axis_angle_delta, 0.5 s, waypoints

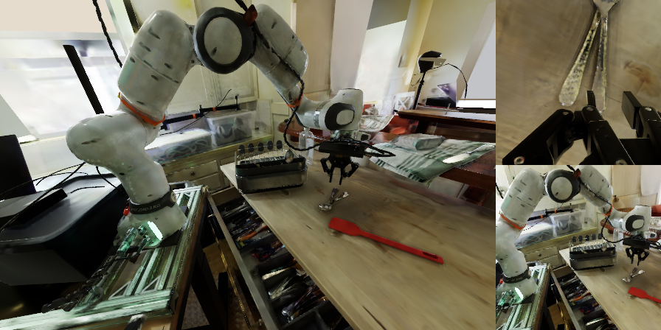R 679 84 65, -5 -5 -100, -72 69 1, 29. Camera 291 -451 451, 5 90 -43, 99 -11 -11

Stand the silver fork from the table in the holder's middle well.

position: -0.1 -0.1 -5.4; rotation: -0.41 -0.02 -0.91 0.4; gripper: 2.9
